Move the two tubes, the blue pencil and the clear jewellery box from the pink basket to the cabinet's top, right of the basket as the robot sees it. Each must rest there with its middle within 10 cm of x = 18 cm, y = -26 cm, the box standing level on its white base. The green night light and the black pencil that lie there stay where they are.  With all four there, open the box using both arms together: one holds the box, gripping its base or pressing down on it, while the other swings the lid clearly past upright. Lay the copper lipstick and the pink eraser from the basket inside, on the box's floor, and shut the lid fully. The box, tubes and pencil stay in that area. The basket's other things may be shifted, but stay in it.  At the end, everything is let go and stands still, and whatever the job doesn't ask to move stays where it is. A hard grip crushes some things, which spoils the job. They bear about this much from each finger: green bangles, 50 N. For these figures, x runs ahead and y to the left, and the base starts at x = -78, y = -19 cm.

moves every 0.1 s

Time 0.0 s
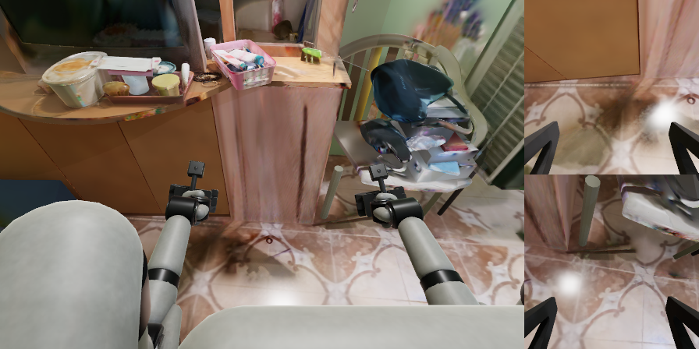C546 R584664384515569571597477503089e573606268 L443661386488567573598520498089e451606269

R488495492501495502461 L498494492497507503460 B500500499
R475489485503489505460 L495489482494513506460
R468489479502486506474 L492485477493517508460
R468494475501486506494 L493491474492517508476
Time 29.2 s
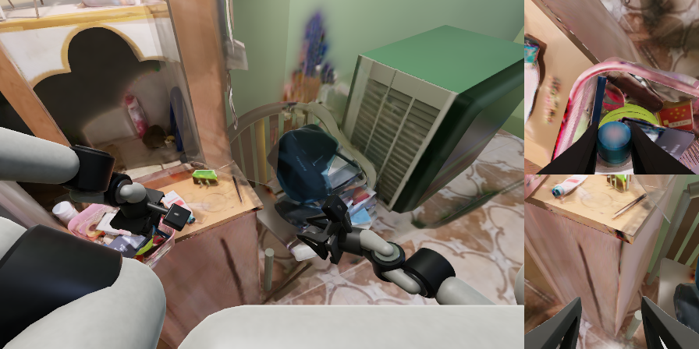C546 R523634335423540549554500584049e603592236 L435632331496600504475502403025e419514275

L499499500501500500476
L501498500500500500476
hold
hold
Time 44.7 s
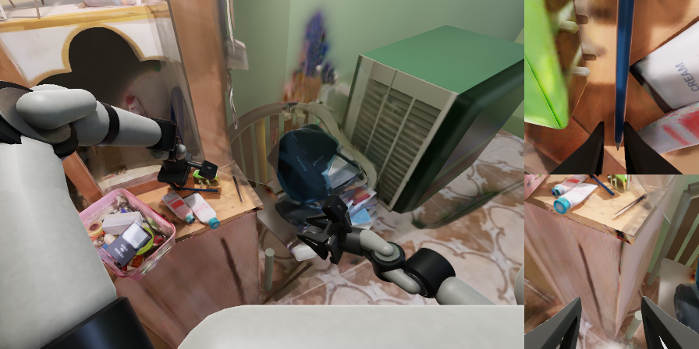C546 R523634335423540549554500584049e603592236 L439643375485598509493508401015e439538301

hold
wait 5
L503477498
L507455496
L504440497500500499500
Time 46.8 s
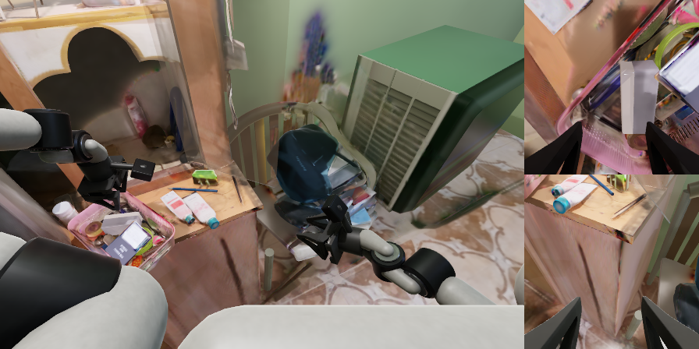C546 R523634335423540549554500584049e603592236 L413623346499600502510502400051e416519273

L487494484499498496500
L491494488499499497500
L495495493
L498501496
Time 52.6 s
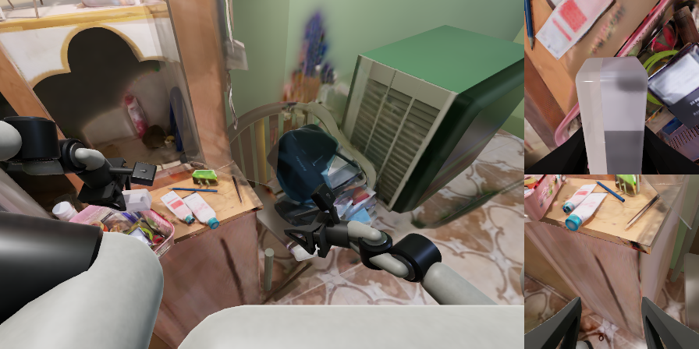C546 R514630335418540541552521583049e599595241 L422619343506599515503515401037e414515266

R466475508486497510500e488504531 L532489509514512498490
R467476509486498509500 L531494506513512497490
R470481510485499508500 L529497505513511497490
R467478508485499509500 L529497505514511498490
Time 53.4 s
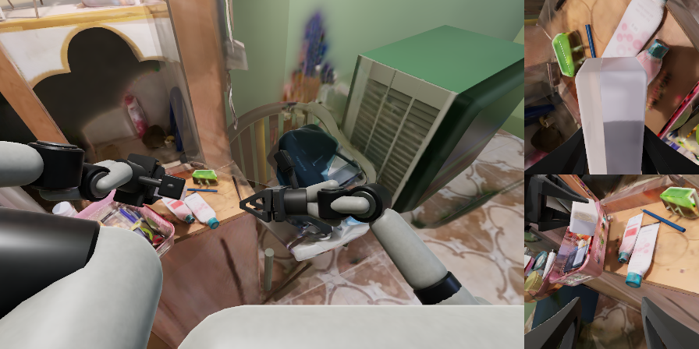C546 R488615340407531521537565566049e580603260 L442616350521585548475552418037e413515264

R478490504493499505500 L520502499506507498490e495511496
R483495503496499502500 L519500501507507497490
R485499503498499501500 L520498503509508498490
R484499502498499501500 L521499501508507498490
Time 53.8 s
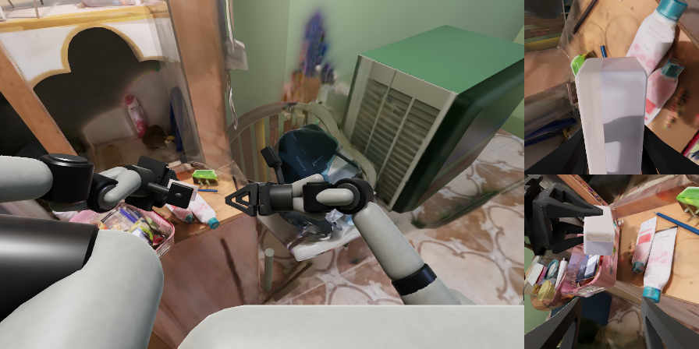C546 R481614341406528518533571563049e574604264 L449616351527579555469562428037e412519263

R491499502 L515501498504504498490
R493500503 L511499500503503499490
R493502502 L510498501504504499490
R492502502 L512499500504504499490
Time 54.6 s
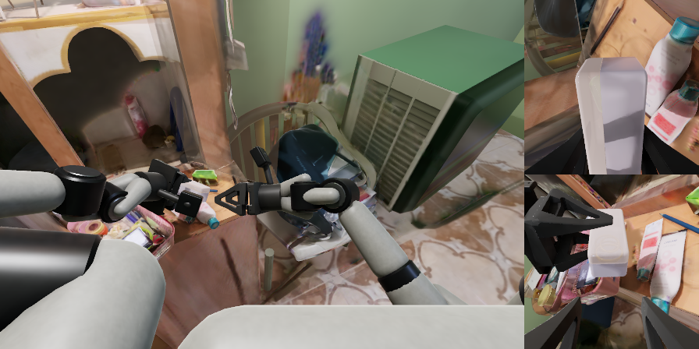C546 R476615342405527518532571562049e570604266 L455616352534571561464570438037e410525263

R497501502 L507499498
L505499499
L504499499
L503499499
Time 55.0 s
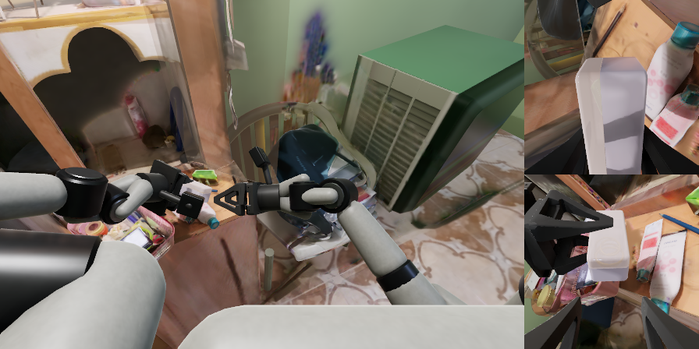C546 R475615342406528518532571562049e570604266 L456616352535571561464571439037e410525263

L503499499
L503499499
L503499499
L502499499
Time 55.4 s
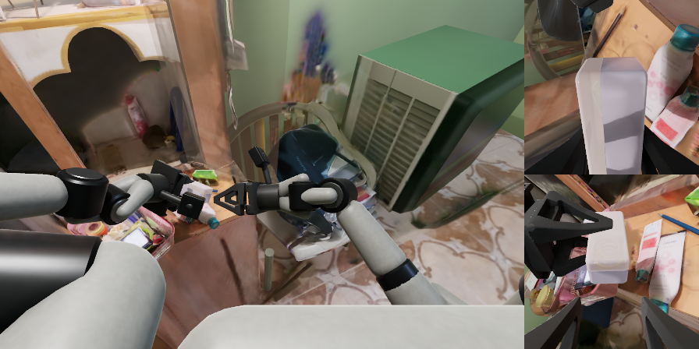C546 R475616342406528518533571562049e570604266 L457617351535571561464571439037e410525263

hold
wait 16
R493499501
R487500503501501501500
R485499503
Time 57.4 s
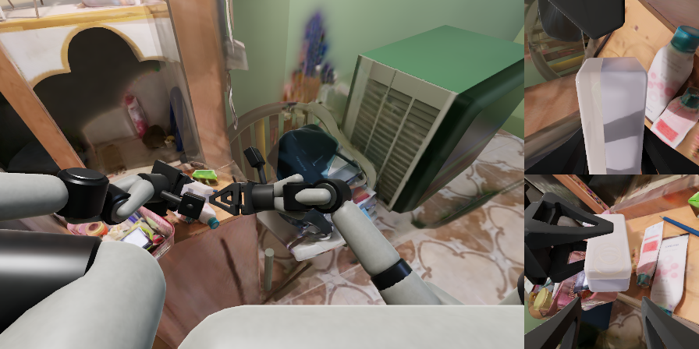C546 R472616343406527519533571563049e568604267 L457616351536571561464571439037e410525263

R492499502
R494500501501500501500
R494500502
R492500500
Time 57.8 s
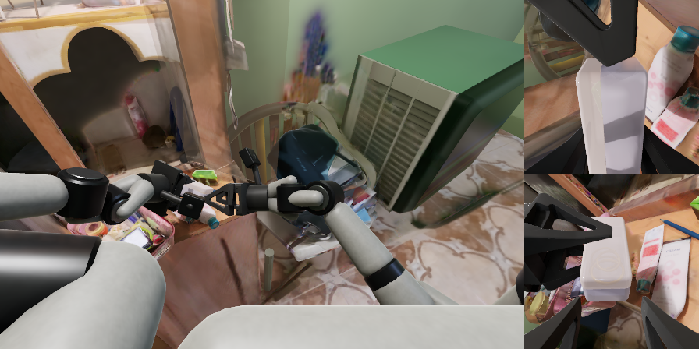C546 R469617344406527520534570563049e566604268 L457616351536571561464571439037e410525263

R492497501
R492497501
R492498502501500501500
R495499500
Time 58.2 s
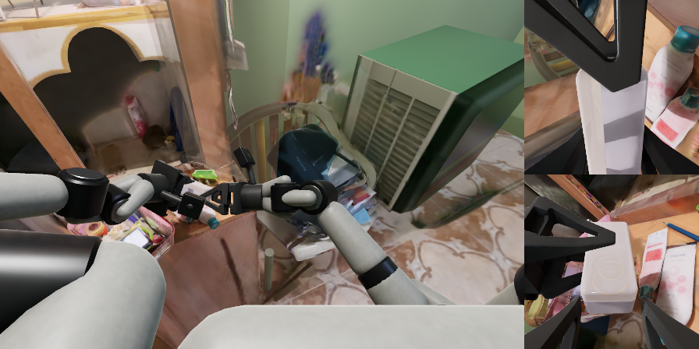C546 R466617344406527520533570564049e564604269 L457616351536571561464571439037e410525263

R498498499
R499498500
R499498499500500501481
R500498499500500501481
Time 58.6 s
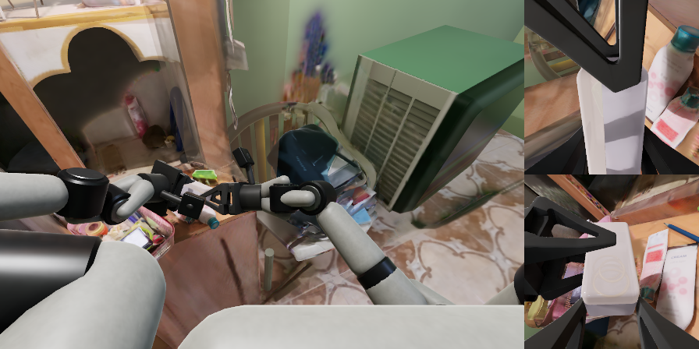C546 R466617344406526520533570564040e564604269 L457616351536571561464571439037e410525263

R500498499500499501489
R500498500500499501490
R500498499500500501490
R500498499500500500490
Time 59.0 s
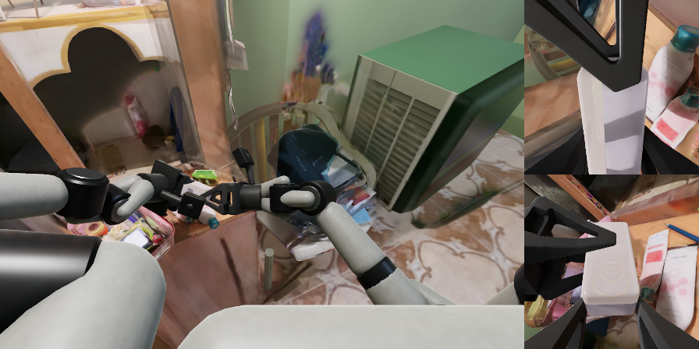C546 R466617344406526520533569564040e564604269 L457616351535571561464571439036e410525263

hold
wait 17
L499499500500500500521
L499499500500500500521
L499499500500500500515
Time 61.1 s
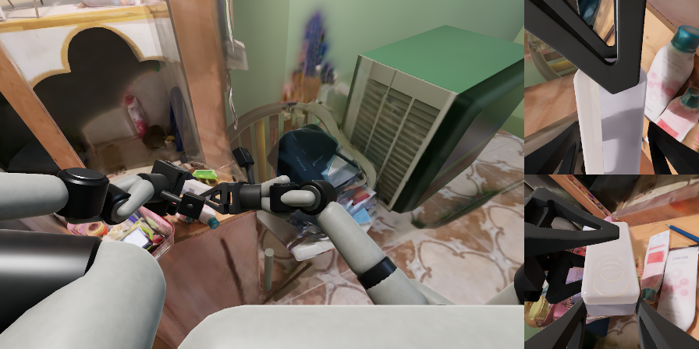C546 R466617344406526520533569564040e564604269 L457616351535571561464571439055e410525263

hold
hold
hold
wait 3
R504507507501501499490 L495489491498499499475
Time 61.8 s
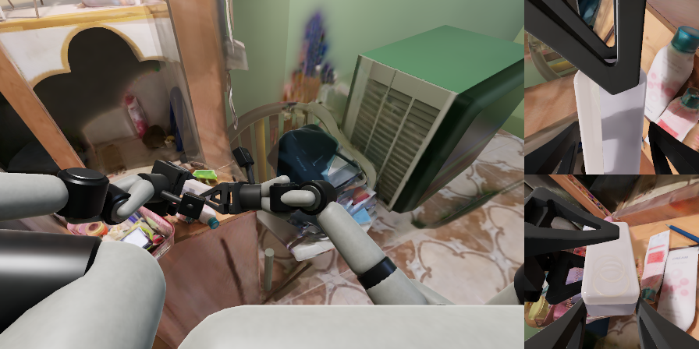C546 R466617344405526520532569564040e564604269 L456616350536571561465571439050e410524263

R508514514502502498490 L490480483497497498475
R511514516506506494490 L493482492494493497486
R519514522511512487490 L501492501491490494494
R525523521512516481490 L505502502487487491494
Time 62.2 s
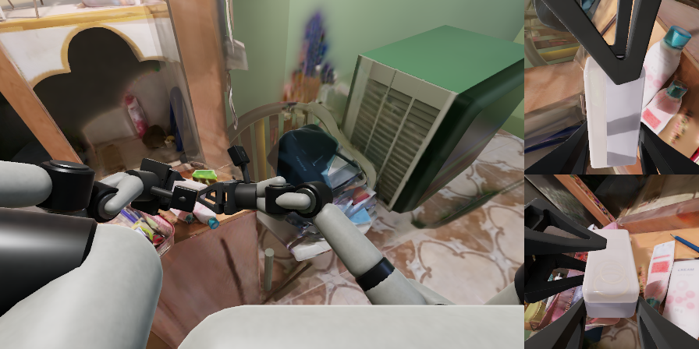C546 R464615344406525524534563570040e564604268 L453613348533574558477566428038e412517263

R528526520512517481490 L506504501487487490493
R529528519511518481490 L507504502487487490463
R531530519511518480490 L507503504487487490490e491523491
R532532518510518480490 L506504504487487490490e491527491
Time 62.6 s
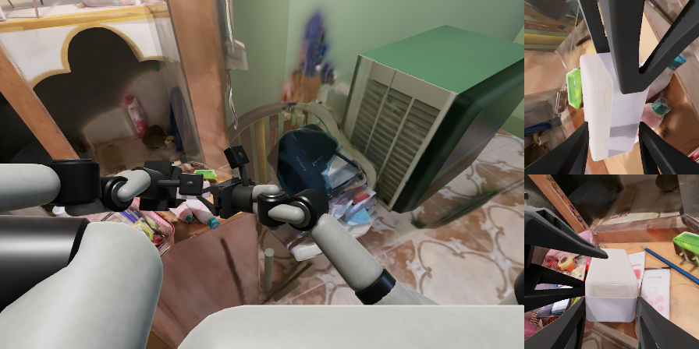C546 R466615347415531542552545572041e565605265 L455617349533580550499553415040e409526260

R533534517510517480490 L505502505488486490490
R534533517510518479490 L505501507488487491490
R536535517510518479490 L505501508488487491490
R533533513509516481490e495506481 L504503506488486490465
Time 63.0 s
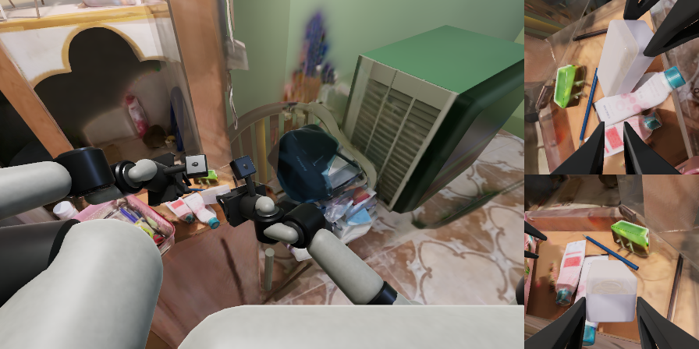C546 R477625352436542564575518563041e566606261 L457617351534584543521538410007e407539257

R511508503510510489490e485507480 L504509503487485490486
R504507502510509492490 L505508503487486490500
R505516503509509492490 L506504507489486490500e507531505
R505530502505506494490e485504484 L504501509489487491500e508520511
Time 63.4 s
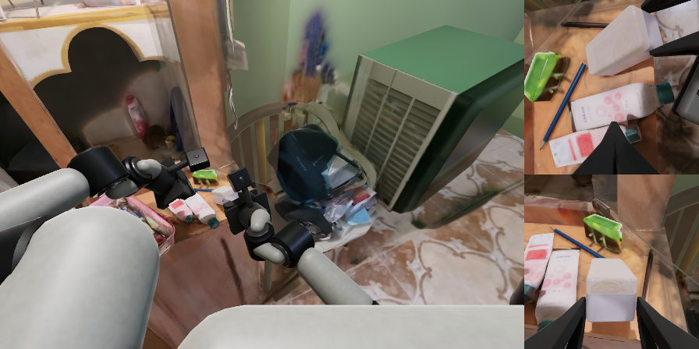C546 R480629354449539577584499555041e562608256 L458623352537587534542517411000e409555256

R501534498e483505480 L504500510489487491500
R501530495497500500490 L504498507494492494500
R502525495496500499490 L508505505495494495500
R503520497497500499490 L510512506493494495500
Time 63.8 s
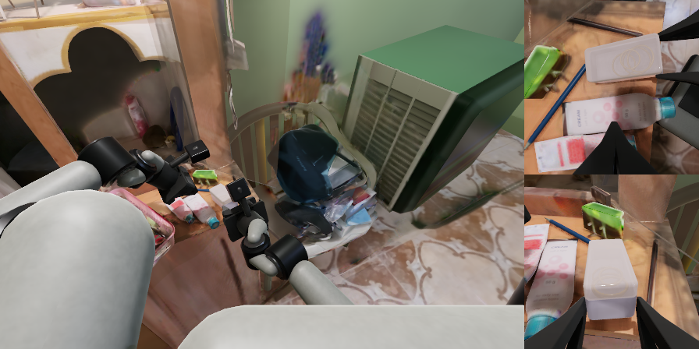C546 R479636354450537578584499554040e557609252 L459625354540587530554504416000e412562260

R503516498e488502487 L508508505495496496500
R504512498e488502487 L507503507
R504509497497501499490 L505504506
R503506498 L507508504
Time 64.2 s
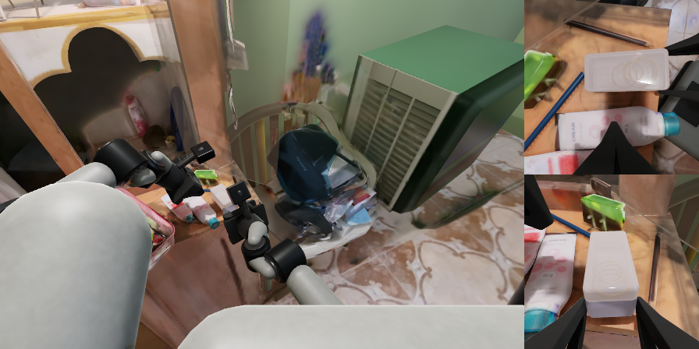C546 R479638354450538578584499555040e555610249 L462628356541587529556501417000e414566263

R503506499 L504505502
R503506499499500499514 L502502503
R503505499499500499509 L502502503
R502503499499500499506 L504505502
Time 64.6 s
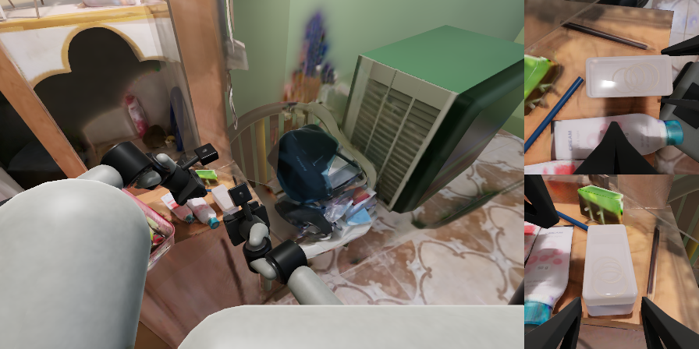C546 R480640353450540577584500554048e555610249 L463630357541587529556501417000e416568264

R499498500 L504506502
R499496501 L504505503
R499496501 L502502503
R499496501
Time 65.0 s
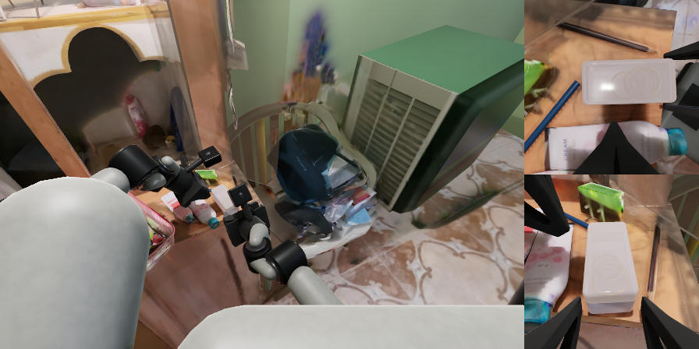C546 R480640353450541577584500554048e555610249 L464633358541587529556501417000e417570265

R499497501
R499497501
R500498500
hold
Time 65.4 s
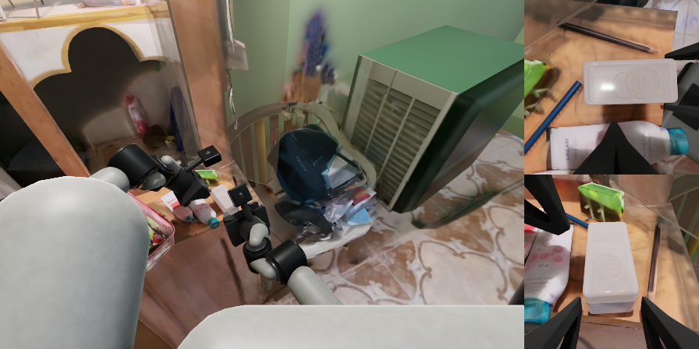C546 R480640353450541577584500554048e555610249 L464632358541587528556501417000e417570265

hold
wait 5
R500502500 L502504500500499500500
R500505499 L503510500500498500500
R501505499500500500481 L505512500
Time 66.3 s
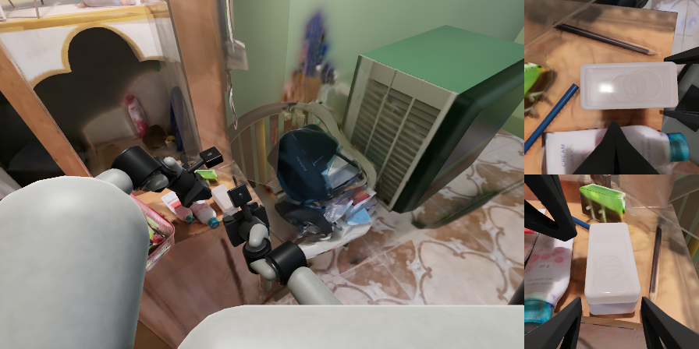C546 R479641353450540577584500555044e555610249 L466634358541587528556500417000e418571265

R502504500500501500481 L503511501501498500500
R502502500500501500491 L504508502
R502502500500501499491 L505505503
R502503500499501499491 L506502505
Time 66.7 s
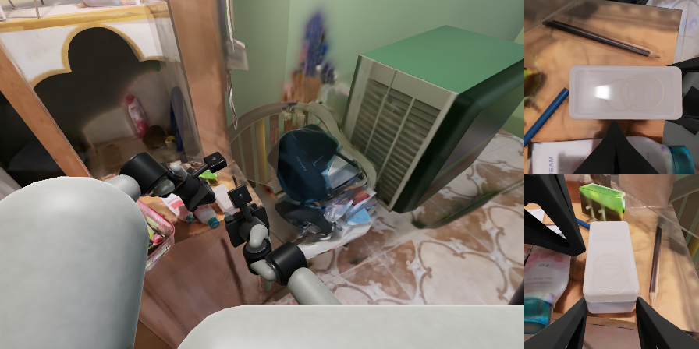C546 R479641353450539577584499555040e555610249 L468638358542586528557499418000e420574266

R502503499 L506500507
R501503499 L503498506
R500502498 L502496504
R499502498 L502492504
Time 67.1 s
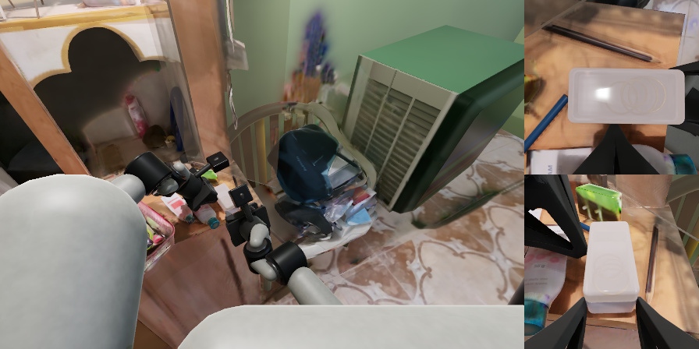C546 R480641354451539578584499554040e554610249 L468639359541587528557499418000e421574267

R499502498 L503488505
R500502498 L504485506
L507484505
L510485505
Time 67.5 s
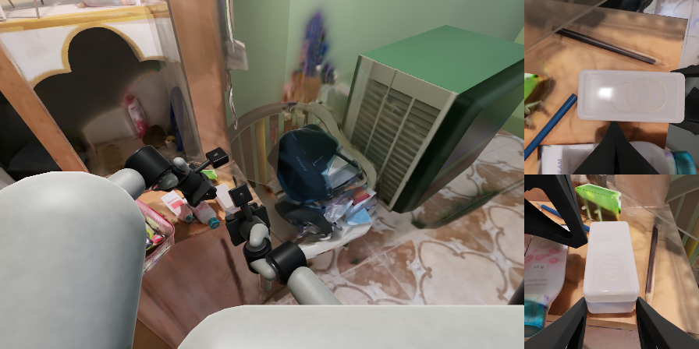C546 R480641354451539578584499554040e554610249 L468636361539588528559500419000e421573268

L511485506
L513484507
L513486507
L505489500
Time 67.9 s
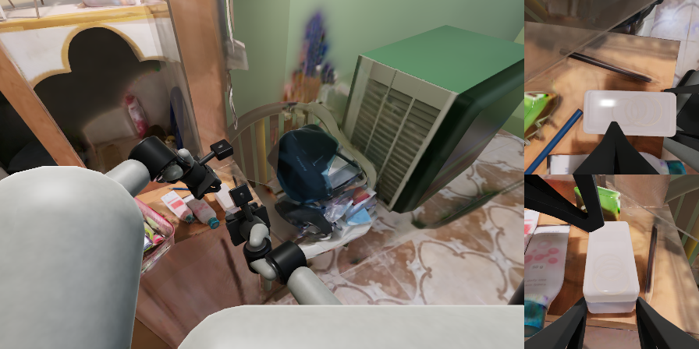C546 R480641354451539578585499553040e554610249 L472631363540587530558501418000e421573270

L498488496
L490495492
L486503490
L492508490
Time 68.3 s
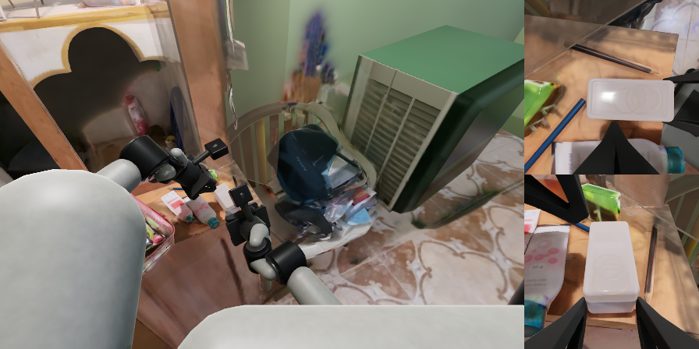C546 R480641354451539578585499553040e554610249 L468631361540587530558501419000e420571268

L496506493
L497505496
L495506495
L496506495
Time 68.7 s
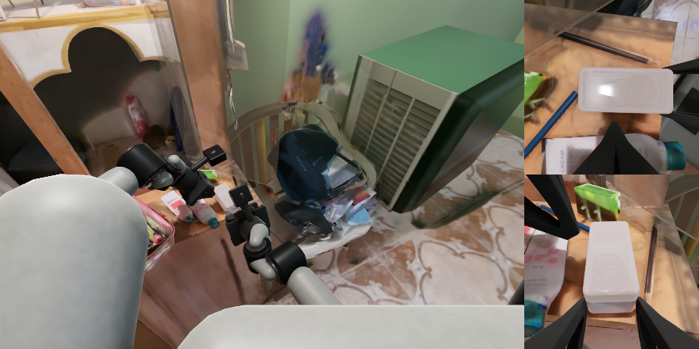C546 R480641354451539578585499553040e554610249 L467633359541587529557500418000e419572266

L497504498
L500505501
L500506501
L500507501
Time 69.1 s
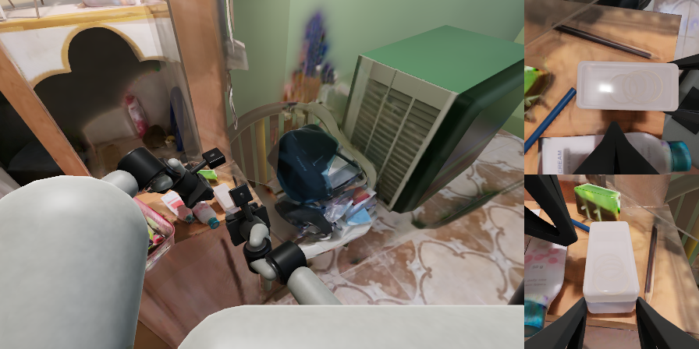C546 R480641354451539578585499553040e554610249 L467635359541587529558500418000e419573266

L501503501
hold
hold
hold
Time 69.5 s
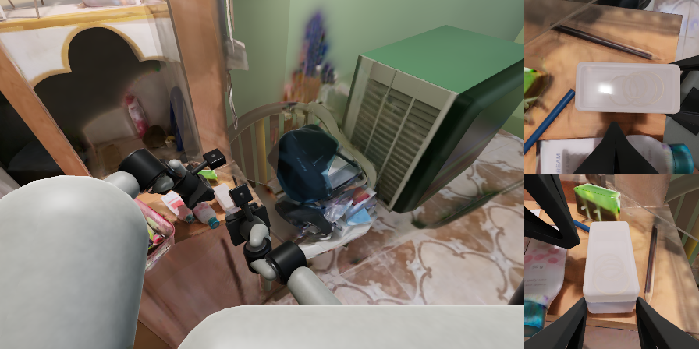C546 R480641354451539578585499553040e554610249 L467636359541586529557500418000e419573266

R500500499500499500514
R500501499500499500509
R500500499500499500506
R499494502
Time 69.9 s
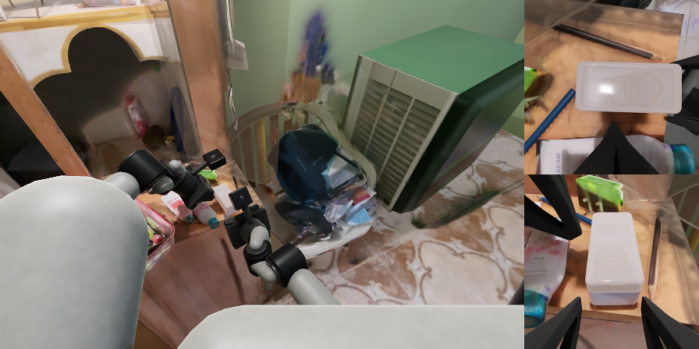C546 R480643353451541577584499554048e555610248 L467636359541586529558501418000e419573266

R499494502
R500494503
R500494502
R500494502
R501494502
R501495501
R500496501
R500496502
R500496502501500500481
